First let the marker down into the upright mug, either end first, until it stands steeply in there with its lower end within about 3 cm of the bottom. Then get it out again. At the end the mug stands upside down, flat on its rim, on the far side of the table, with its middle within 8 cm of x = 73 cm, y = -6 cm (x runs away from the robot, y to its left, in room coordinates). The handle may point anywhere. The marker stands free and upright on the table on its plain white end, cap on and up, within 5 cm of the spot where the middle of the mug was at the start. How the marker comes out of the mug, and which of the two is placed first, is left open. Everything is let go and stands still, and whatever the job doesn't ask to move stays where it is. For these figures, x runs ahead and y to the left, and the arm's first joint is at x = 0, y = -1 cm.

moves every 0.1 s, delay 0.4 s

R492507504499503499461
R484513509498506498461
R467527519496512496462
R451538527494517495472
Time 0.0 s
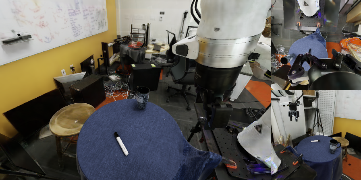C535 R550561307522597505485509401088e647455316

R439547532493521493481
R433552532492523492490
R430554531491524491500
R428554528491524491500
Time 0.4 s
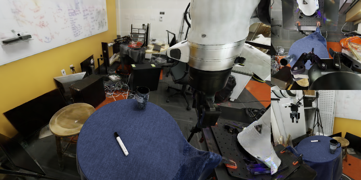C535 R547565310523597503481508402064e641455317

R428553528491524492500
R427552528491524492500
R427551528491524492500
R428550529491524492500
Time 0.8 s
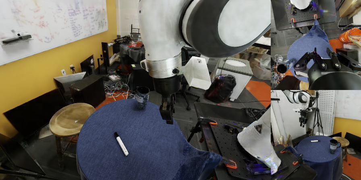C535 R531579321529595491462503408049e618458323

R430550529491523491500
R432549529491522491500
R433551528491521491500
R434554528491520492500
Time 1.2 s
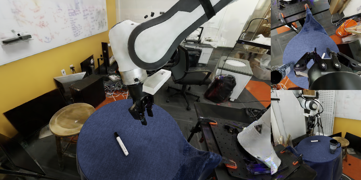C535 R513594330531592478442500418049e594470331

R436557527492518492500
R438560527492517493500
R447553521494513494500
R454543517495510496500
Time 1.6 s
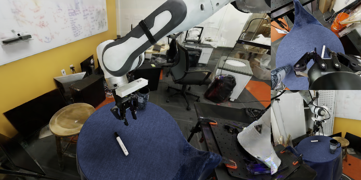C535 R496609340531588465427499432049e576489340

R462522511497507499500
R472505505498505500500
R483496501498504500500
R489492499498503499500
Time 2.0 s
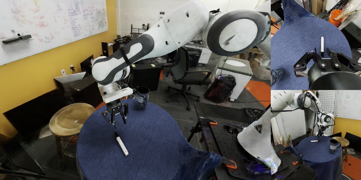C535 R484628347532584455418501443049e565514347

R494492497498502499500
R496493497498502498500
R497496497
R497498498
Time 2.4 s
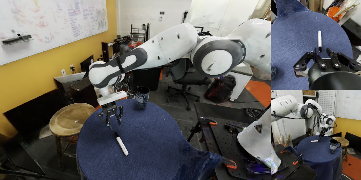C535 R477633350530584454416500446049e562529348

R498499499
hold
hold
hold
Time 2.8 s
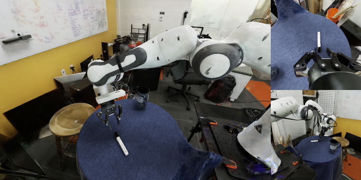C535 R476631349530583452415500447049e562531348

hold
hold
R501508500
R502516499501500501500
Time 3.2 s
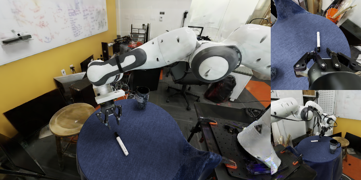C535 R476631349530582452415500447049e562533348

R502529499502500502500e499505498
R502541499503499503500
R501544499504499503500
R502542500504498503500
R501533503504498503500
R500524505504498504500
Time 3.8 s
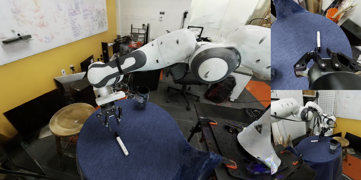C535 R476635349530582452415501448049e562534348

R499517507504498504500
R499513508503497503500
R500510508503497503500
R500508508503497503500
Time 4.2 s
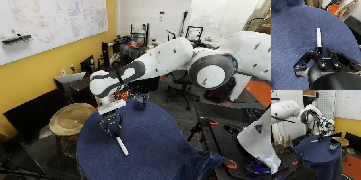C535 R477645346529583453414501448049e561539347

R499507508503497503500
R500507508503497503500
R500506508503497503460
R500506508503497503460
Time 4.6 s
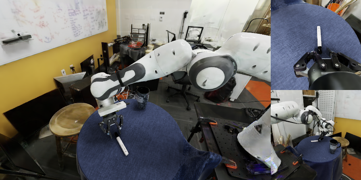C535 R477647346529584453414501449049e561540347

R502505506502497502460
R503503503501497501463
R503501502501498500473
R503501501501499500481
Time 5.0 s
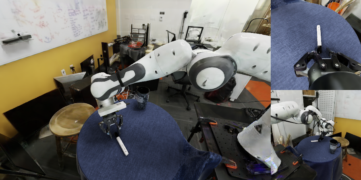C535 R476648347528584454414500449042e561540347

R503501500501499500485
R503501500501499499485
R502501500501499499485
R502501500
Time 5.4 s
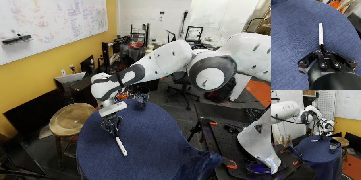C535 R476649348527585455415499447016e561540347

R502501500
R502501500
R502501500
R502488501
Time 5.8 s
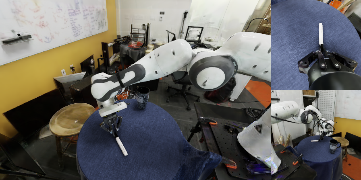C535 R476649348527586456415499447016e561539346

R503476501500501500490
R505452506505504502490
R504451507505504502490
R509430510508506503490
R516418515514510506490
R522410520520515508490
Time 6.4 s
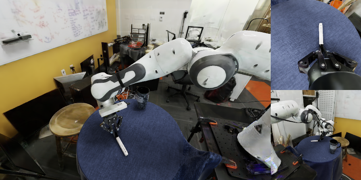C535 R477648349527586457416500446016e561536346

R533404523524518509490
R552410521525519506490
R572427519525521502490
R584446520525522500490
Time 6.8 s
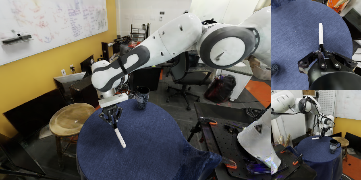C535 R474632355518592466413498450016e564515344

R583457525526522500490
R569452532528522503490
R553443540530522506490
R544439544532522508490
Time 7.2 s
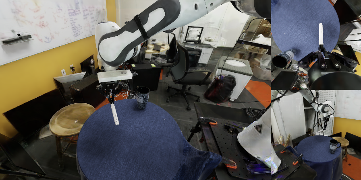C535 R474598368500600493407497464016e578485336

R542447550533521507490
R540458554533521506490
R540470558534521505490
R540477563534521504490
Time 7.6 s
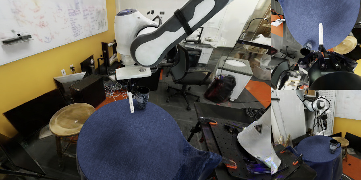C535 R496586381502597525402506483016e593469328

R532481554530519502490
R523481545525516502490
R507482529517512502490
R496483518512508503490
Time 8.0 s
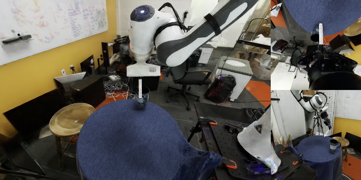C535 R511577398506583556400505503016e603463326

R490484511508506503490
R488484508507504502490
R488484508506504502490
R488484508506504502490
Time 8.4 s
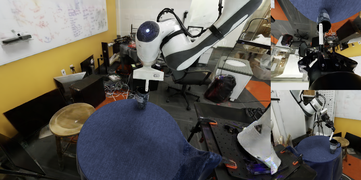C535 R521576410513570570401503515016e603463326

R487485508505503502490
R488488507504502501490
R492494505
R496498502
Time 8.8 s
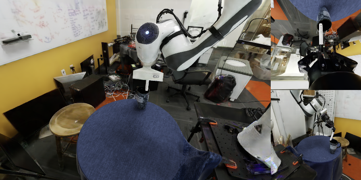C535 R521575410514569571402502518016e602463325

hold
R500502499
R501501498
R501500498
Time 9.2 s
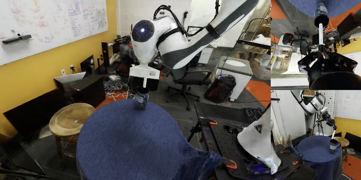C535 R518571412515566574402500520016e601464325

R501500498
R501500498
R501500498
hold
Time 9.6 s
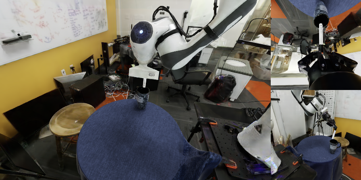C535 R518572412515565574402500520016e600465325

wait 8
R502501499
R502501499
R502502499
R501502499
hold
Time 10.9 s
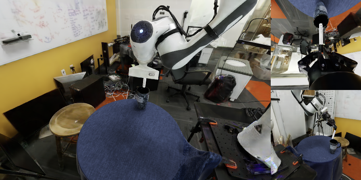C535 R518572412515566574402500520016e600464325

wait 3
R498509502
R496518504
R495538505
R492556507
R491571507
R491579507
R491577506
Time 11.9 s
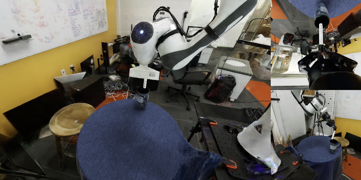C535 R519573412516566573402501520016e599465325

R489572507
R487560508503499502490
R485550509503499502490
R485539510503499502490
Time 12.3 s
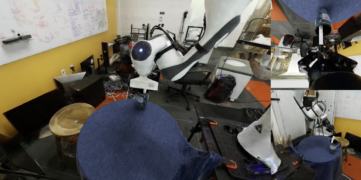C535 R520590412516567572402502520016e591471324

R486531509502498502490
R487521509502498502490
R488514508502498502490
R488509507502499502490
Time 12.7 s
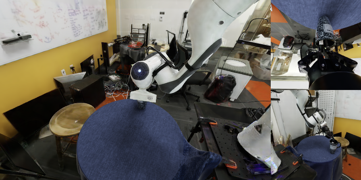C535 R520607411517567572402502521016e581479323

R488507507502499503490
R489507506501499503490
R490508506
R492507506
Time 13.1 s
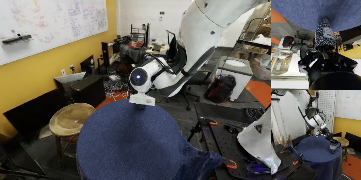C535 R520611412517566573402503521016e577483323

R494506505
R496503504
R498500502
R499498501
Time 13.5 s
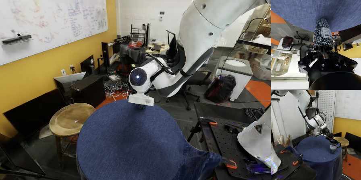C535 R518612412516567573402501521016e576484323

R501497501
R501497500
R502497500
R502497500
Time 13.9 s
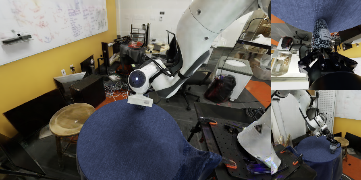C535 R517614413515566573402500520016e575486323

R502498499
R502498499
R502498498
R502498498
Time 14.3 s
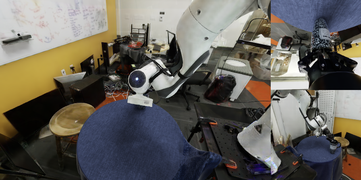C535 R516614414515566574402500520016e575486323

R502498498
R502498498
R502498498
R502499498
R502499498
R502500498
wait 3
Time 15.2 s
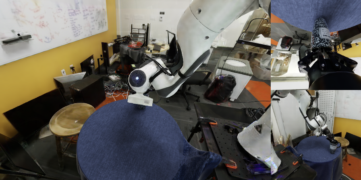C535 R517613414515566574402500520016e575486323

R499488500
R499475501
R500449501
R502426500
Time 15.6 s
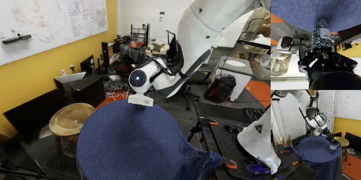C535 R517613413515566573402500520016e576485323

R505410499
R507403497499500497490
R495411493502500496490
R481422489504500495490
R456456485509500494490
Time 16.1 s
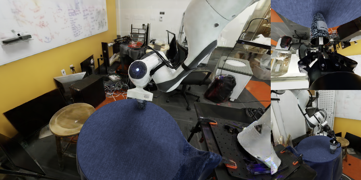C535 R515601414513566574402497520016e581479323

R434485484513501493490
R433528486513502493490
R438562491511503493490
R455587497508503494490
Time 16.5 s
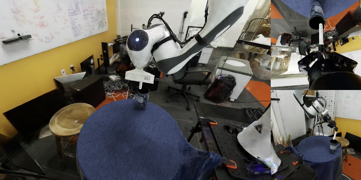C535 R512574414512564576402496519016e593469323

R469597503506504496490
R479593506504504498490
R483586506501503499490
R486573506
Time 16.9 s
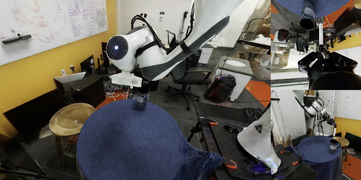C535 R496576408513556582401498517016e583477319

R487563504
R488550502498502502490
R489541501498502502490
R491530500498502501490
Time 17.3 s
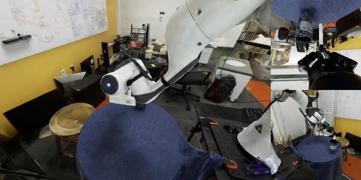C535 R493600408516551585402501518016e570494316

R492523500498502501490
R493519499498502501490
R494517499497503501490
R495517499497503501490
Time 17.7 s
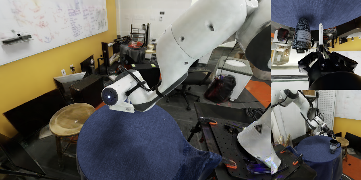C535 R492611409516550585402501518016e565502316

R495517499497503501490
R496515500
R497510501
R498505500
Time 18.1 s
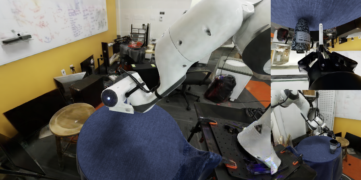C535 R491613409516550585402500518016e564504317

hold
R500497499
R501496499
R502496500
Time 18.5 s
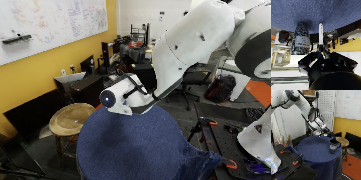C535 R490617409517552584402499520016e563506318

R503497500
R503497500
R503497500
R503497500
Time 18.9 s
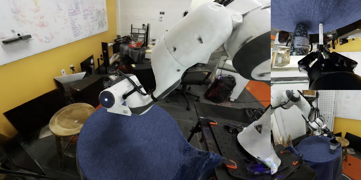C535 R489618409516552584402499520016e563507318

R502497499
R502497499
R501498499
R501498499
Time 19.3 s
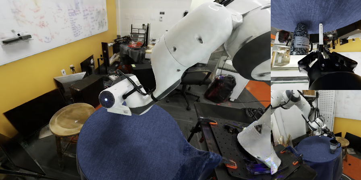C535 R490617409517552584402500520016e563507318

R502499499
R502499499
R502500499
R502500499
